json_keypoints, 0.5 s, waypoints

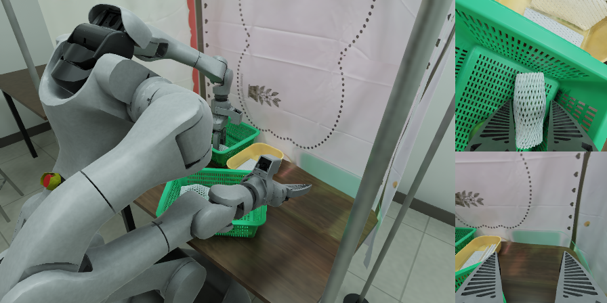R 337 -256 221, 93 0 -37, 0 -100 -1, 119. L 523 185 38, -13 -4 -99, -94 -31 14, 72. Camera -302 -542 782, 64 52 -56, 63 -77 0
{"right": {"points": [225.8, -256.2, 265.9, 337.4, -186.3, 222.2, 337.1, -325.4, 220.6]}, "left": {"points": [538.7, 190.0, 156.5, 479.4, 170.8, 44.2, 566.1, 198.8, 31.3]}}

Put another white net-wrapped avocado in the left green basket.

{"left": {"points": [530.7, 185.3, 231.2, 471.0, 168.4, 118.7, 558.8, 193.3, 106.1]}}
